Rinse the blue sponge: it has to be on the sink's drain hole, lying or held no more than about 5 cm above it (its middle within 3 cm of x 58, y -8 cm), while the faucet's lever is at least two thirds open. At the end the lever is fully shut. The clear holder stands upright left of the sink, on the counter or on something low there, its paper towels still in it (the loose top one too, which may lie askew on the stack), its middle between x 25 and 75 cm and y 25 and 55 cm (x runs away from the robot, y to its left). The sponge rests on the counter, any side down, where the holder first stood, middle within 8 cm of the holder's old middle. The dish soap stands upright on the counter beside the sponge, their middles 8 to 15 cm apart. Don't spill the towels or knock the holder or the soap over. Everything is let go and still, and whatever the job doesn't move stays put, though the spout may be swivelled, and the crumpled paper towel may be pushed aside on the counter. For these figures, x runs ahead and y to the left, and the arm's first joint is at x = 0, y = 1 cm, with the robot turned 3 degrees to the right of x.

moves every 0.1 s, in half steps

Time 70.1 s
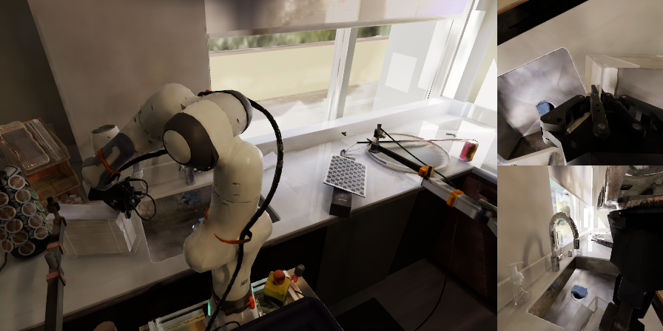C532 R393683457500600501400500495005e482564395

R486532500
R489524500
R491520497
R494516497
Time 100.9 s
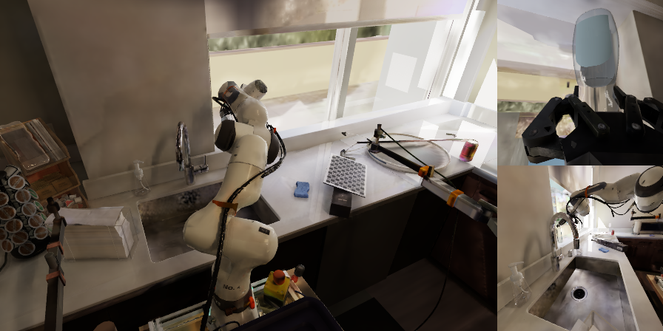C532 R470654627449563559424500435061e501613470

R500508497
R500508497
R500506497
hold
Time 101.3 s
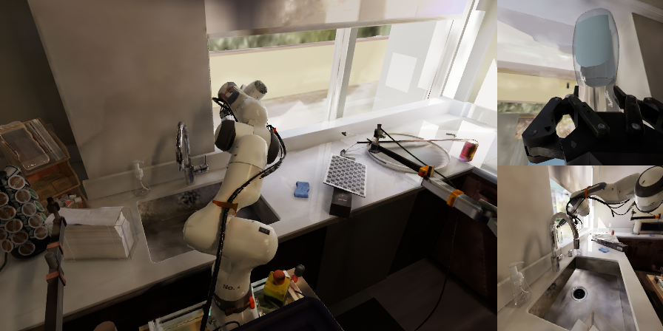C532 R470655626449563558425500434061e501613470

hold
R501496501
R501496501
R501496501
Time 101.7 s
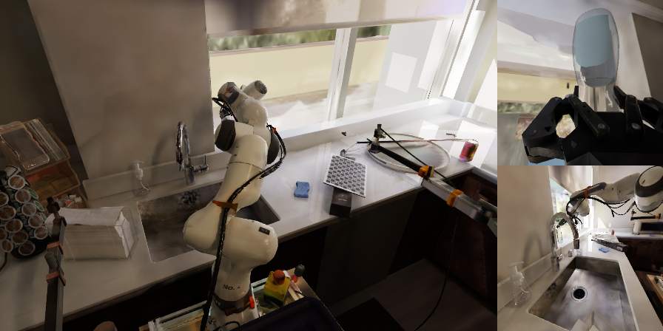C532 R470655627449563559424500435061e501613470

hold
hold
hold
hold
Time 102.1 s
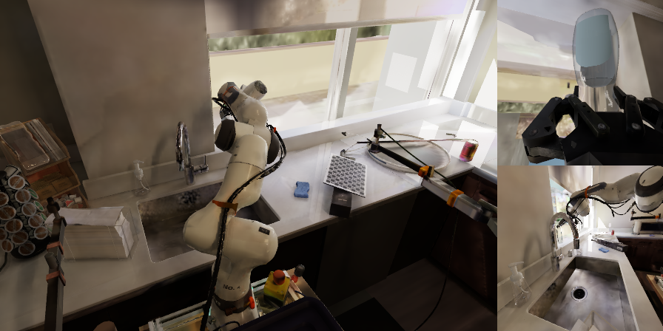C532 R470655627450563559424500435061e501613470

hold
hold
R527500487501508501490
R555502475501518501490
R578504462500526500490
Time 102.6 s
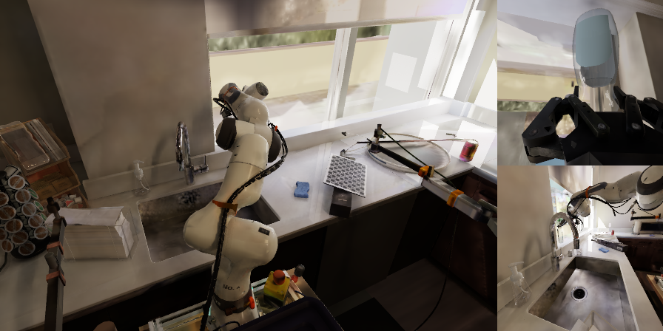C532 R475655626453562563420500440061e502610468

R563502460499520499490
R563502452497520497490
R561500451499522499490
R570502448497528500490
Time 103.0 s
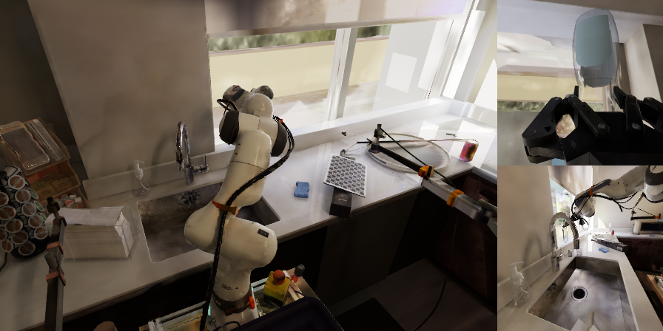C532 R487656622461562568413500450061e506602463

R553502456497522500490
R556500456497522500490
R561498456497524500490
R571496455499528499490
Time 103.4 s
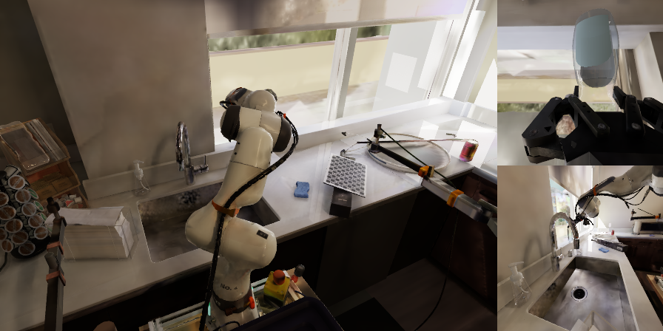C532 R498657616470562573407500462061e508595457

R554496463499522499490
R556494462499524499490
R559492462499526501490
R568492460499528501490
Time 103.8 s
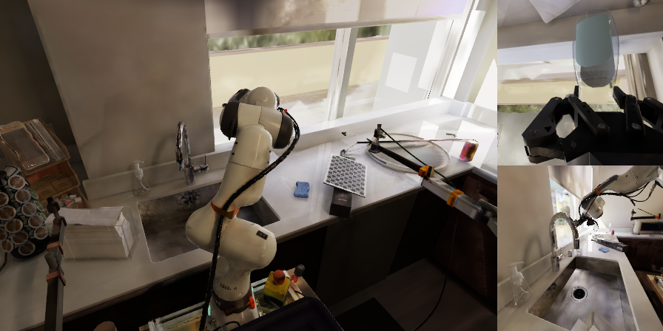C532 R509658610481563576403500475061e508590453

R549490469500522500490
R552490469500522500490
R554490469501524501490
R563490466501526501490
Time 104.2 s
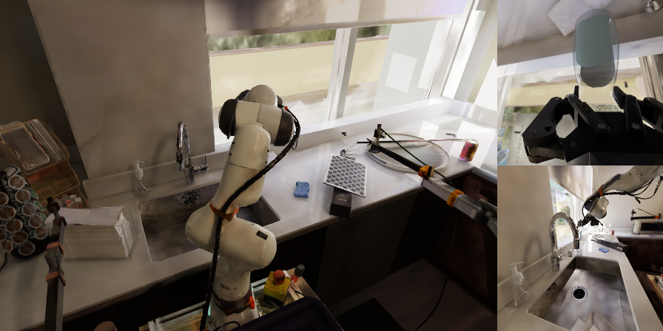C532 R520659605492563577401500489061e508587450

R545490476501520501490
R546488475501520501490
R549486475501524501490
R559488473501526501490
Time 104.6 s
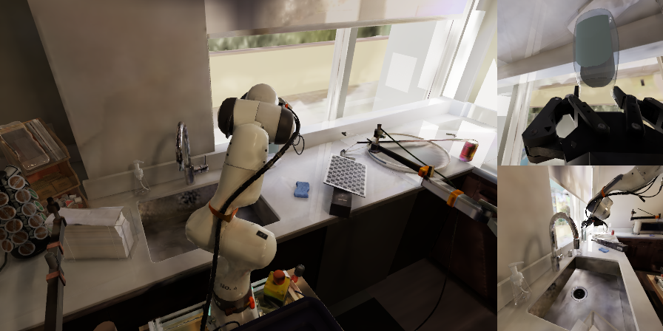C532 R532659599502563578400500503061e507585447

R539486482501520501490
R538486484503520500490
R542488482503522500490
R552488480501526499490
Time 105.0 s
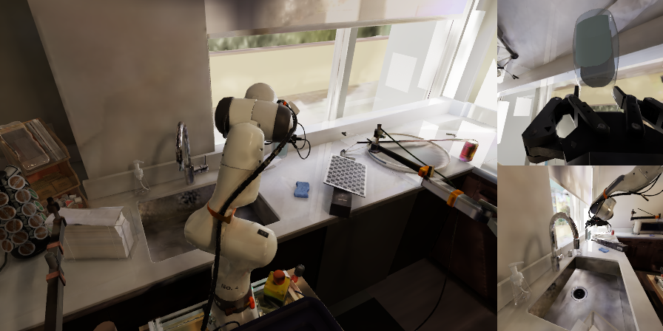C532 R544660593513563577401500517061e505583446

R534490488501518499490
R535492489501516499490
R538494489501518499490
R551498485501520499490
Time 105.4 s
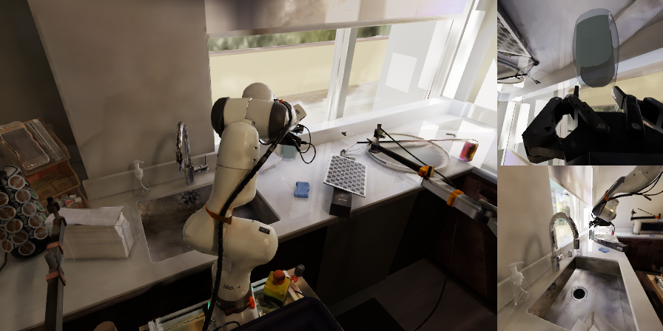C532 R555660587523563574405499531061e503582445

R530496495501514496490
R527506498501512496490
R525518499501510496490
R534526499501510496490
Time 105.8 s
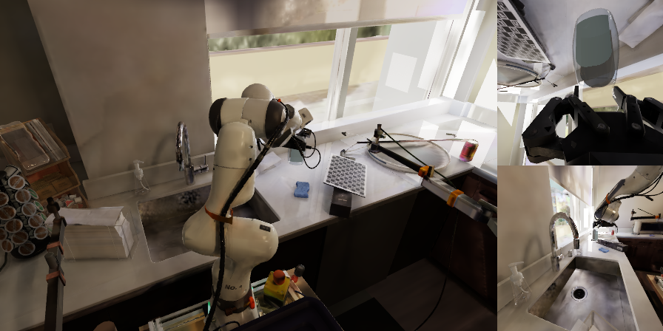C532 R564663582531563571409498541061e502582446

R534546502501508496490
R533562509501504496490
R526568516
R519572524503496494490
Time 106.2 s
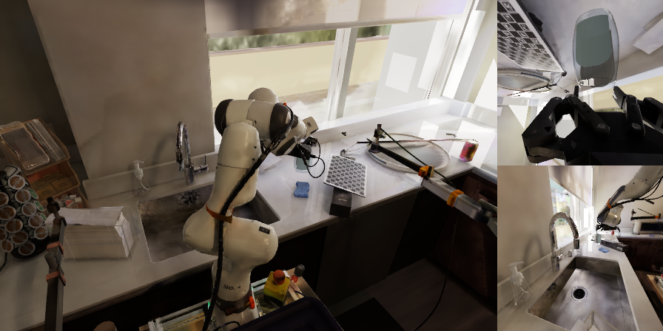C532 R572672576536564568412498547061e506584447

R512566528503492494490
R505556532503490494490
R499546535504490496490
R497534535504490496490
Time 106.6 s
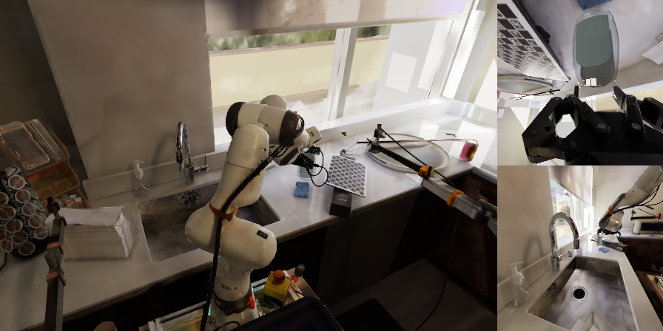C532 R576681574536564568412500547061e513588449

R491520538503492497490
R485516541504492498490
R481512543504492498490
R480514544504492498490
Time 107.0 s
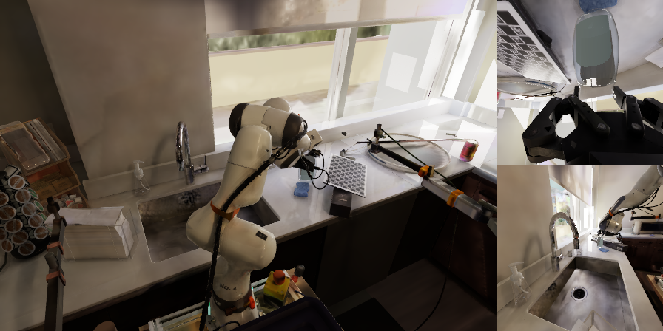C532 R577684574537564568412500548061e515589450

R481518543504492498490
R483522544504492498490
R483524544504492498490
R484522543503492500490
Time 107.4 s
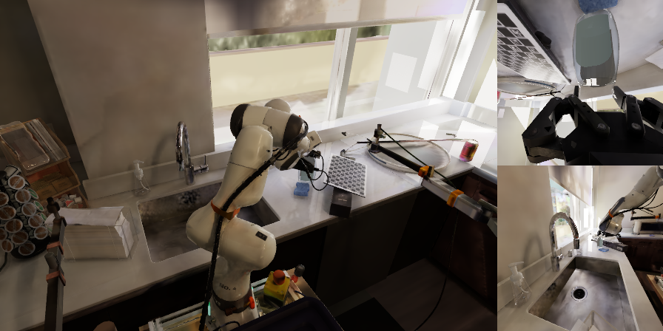C532 R577685574537563568412500548061e515590450

R483522541503490500490
R483522541503490500490
R484522540501492501490
R482520539500492500490
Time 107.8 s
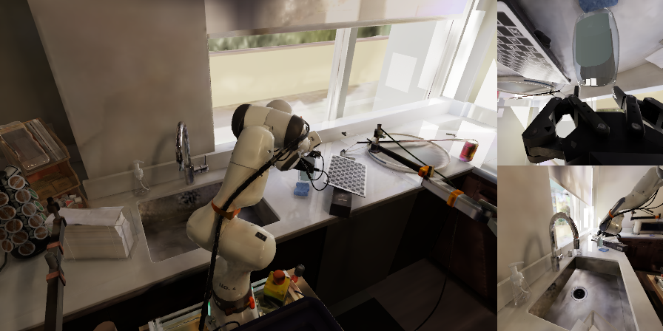C532 R577685574537562569412500547061e516591450

R482520539500492500490
R484520537501494501490
R485520530
R486518520
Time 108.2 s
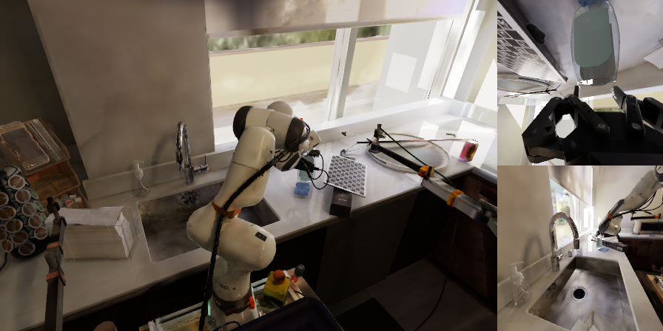C532 R576686578536561571410501545061e517593452

R487516510
R490512502
R490510496
R489510495
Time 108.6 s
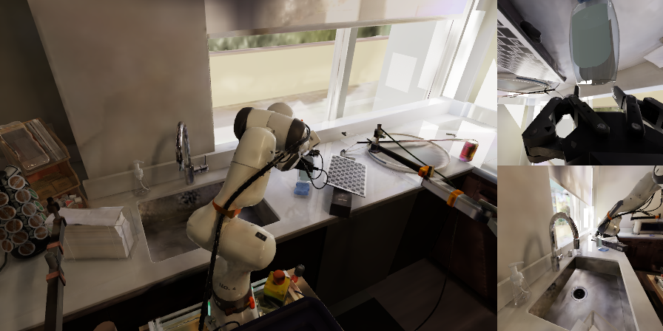C532 R576686580536561571410500544061e518594453

R490510493
R490510493
R490510493
R490510493
R490510493
R490510493
R490510493
R494490497504496501490
R499470499511494500490
R503468497523492497490
R518462490531492491490
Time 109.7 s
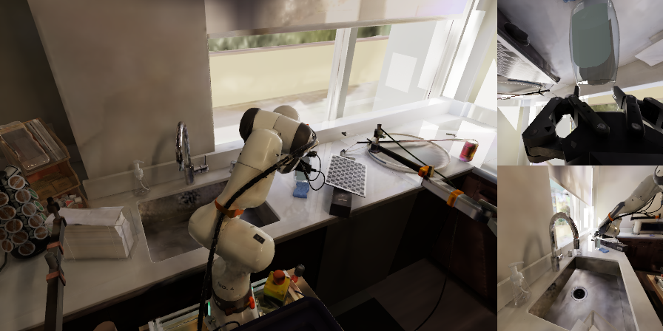C532 R572687582531558576409495541061e523596452

R525466485527494490490
R527474484518498490490
R521480487510500490490
R515486490504500490490
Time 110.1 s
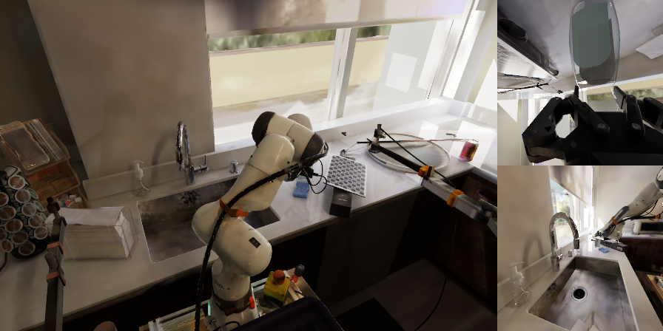C532 R574687581530550581408492539061e531600450

R513490490503500491490
R514496488501500493490
R514496488498500493490
R514496488498500493490
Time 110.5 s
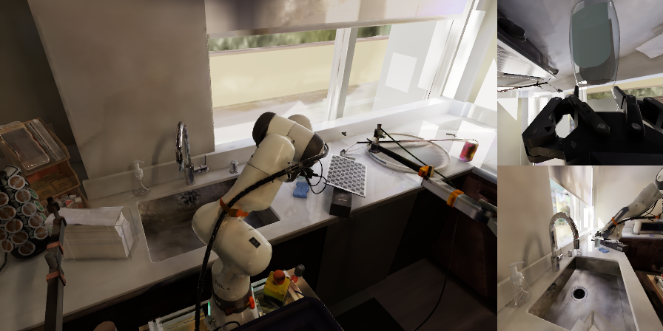C532 R574687581531549582408493539061e531600450

R515496487498500493490
R515496487498500493490
R514496488498500493490
R514496488498500493490
R514496488498500493490
R514496488498500493490
R514496488
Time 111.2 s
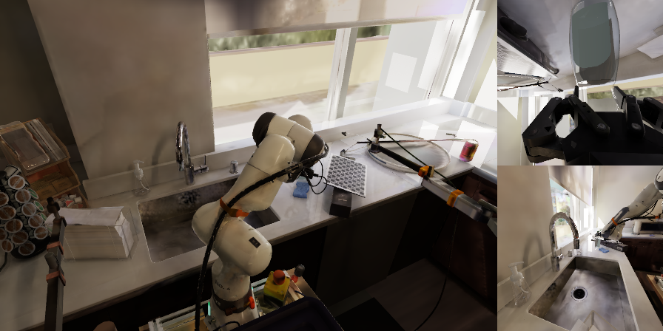C532 R575687581531549581408494539061e531600450

R510494490
R504494493
R500494497
R497494497
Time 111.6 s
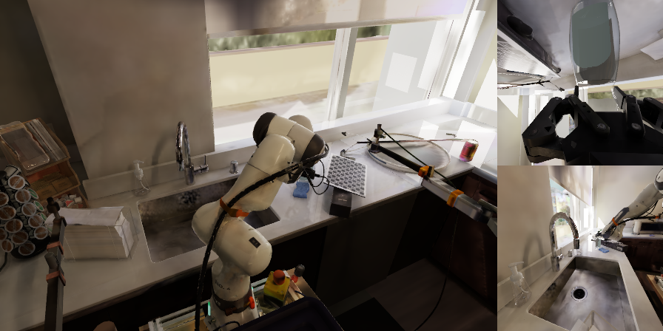C532 R576687580532548581408496539061e531600450

R497494497
R499494499
R499494499
R497494500
R497494500
R497494500
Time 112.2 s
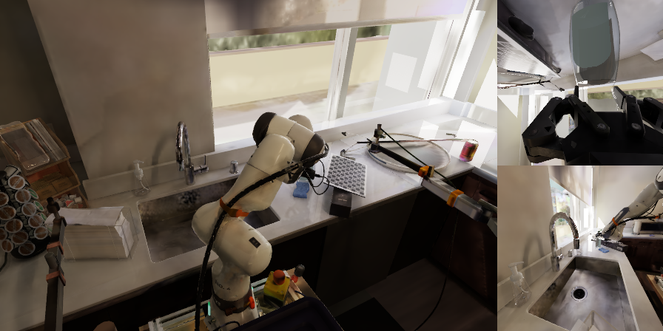C532 R576687579532549581408496539061e531600450

R499494501
R499494504
R499494504
R499494504
R499494504501500501528
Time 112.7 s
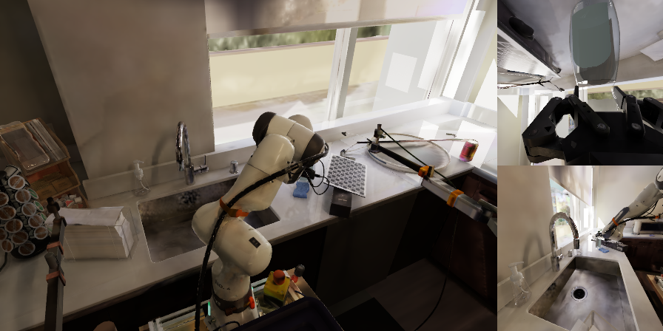C532 R576687579532549581408496539061e531600449

R499494504501500501528
R500494503501500501528
R500498503500500503520
R499512501497500503510
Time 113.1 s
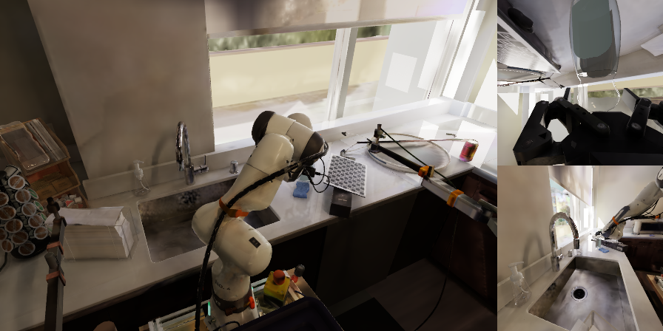C532 R576684580533548582408496539088e530599449

R497520500
R499518499
R500514500
R501512499
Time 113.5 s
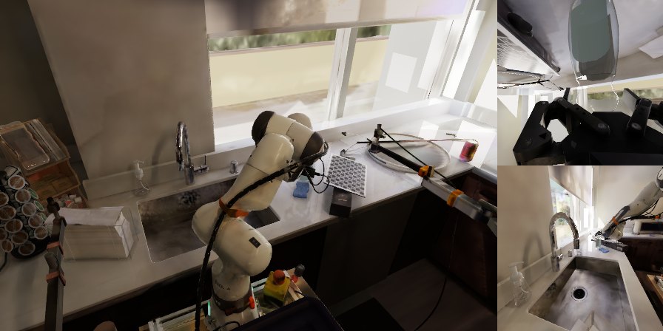C532 R575685580532549581408496539088e530599449

R503508500
R501506501
hold
hold
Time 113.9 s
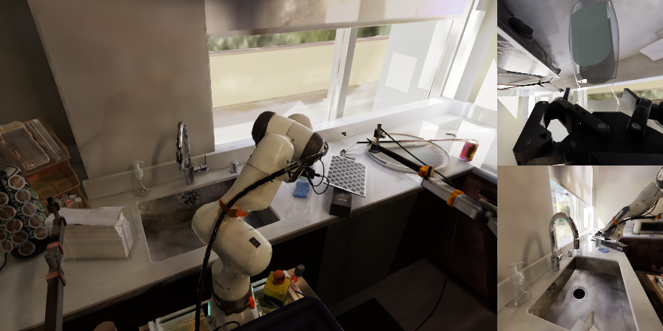C532 R575687579532550581408496539088e530599449

R492484479
R485470455496500502500
R474452431492500503500
R468436409487500505500
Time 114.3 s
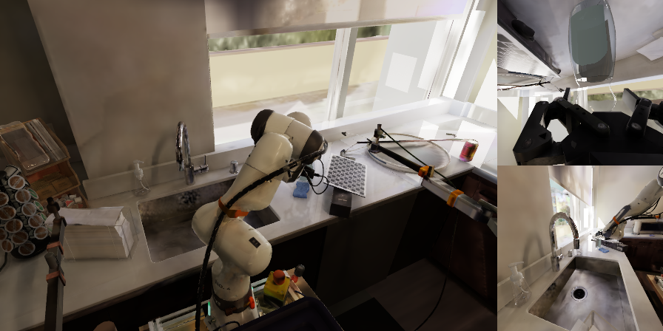C532 R574685577532551580408495539088e529595447

R462422395482500507500
R457416386475500509500
R464436407479500508500
R470458430485500505500
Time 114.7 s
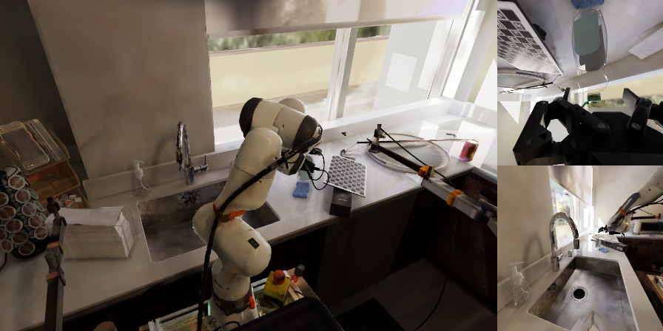C532 R571674566530558576408495540088e522583437

R478482451490500502500
R485500469494500503500
R490504479
R495500485
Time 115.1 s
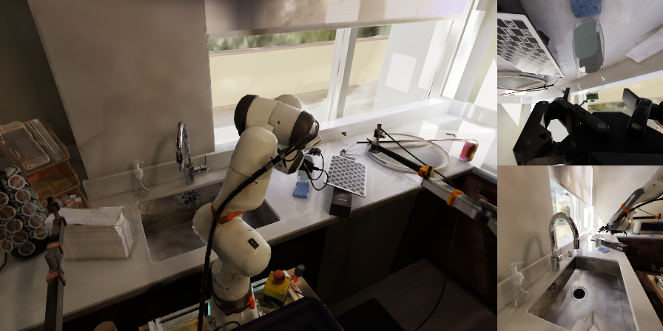C532 R569674562529560575408495540088e519580434

R497494489
R496490493
R496492496
R496494499
